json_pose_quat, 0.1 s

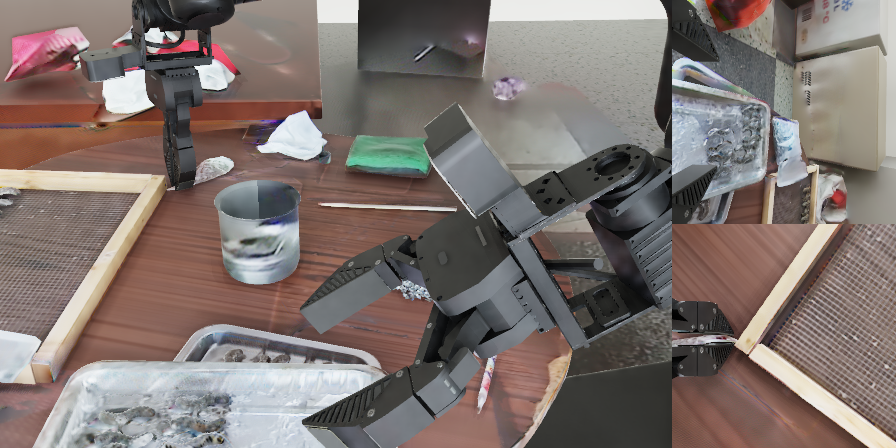R 565 -395 14, 3 1 -100, 36 -93 0, 10. L 486 230 152, 81 -12 -57, -15 -99 0, 108. Camera 530 592 487, -18 -85 -50, -98 20 0
{"right": {"position": [0.565, -0.395, 0.014], "rotation": [0.003, -0.983, -0.182, -0.015], "gripper": 0.010}, "left": {"position": [0.486, 0.230, 0.152], "rotation": [0.037, 0.883, -0.065, 0.464], "gripper": 0.108}}

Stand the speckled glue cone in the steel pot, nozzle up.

{"right": {"position": [0.564, -0.394, 0.019], "rotation": [0.017, -0.982, -0.190, -0.016], "gripper": 0.000}}
